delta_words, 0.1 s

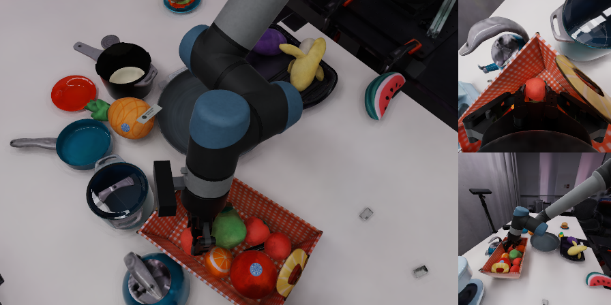R -63 703 181, -18 93 -33, -22 29 93, 39. Camera 753, 0 89 45, 100 0 0

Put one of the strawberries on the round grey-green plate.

R up 17 tipaway 0 close 39
